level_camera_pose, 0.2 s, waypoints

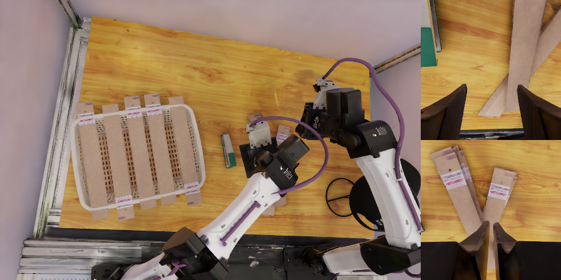R 410 663 136, 0 92 39, 100 -1 2, 4. L 297 730 29, 16 95 27, 94 -23 25, 57. Camera 827, 19 97 14, 98 -19 0
R602666284500592539600499502004 L574682257516595527594477525057

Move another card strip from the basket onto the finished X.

L564676259514596525595480523057
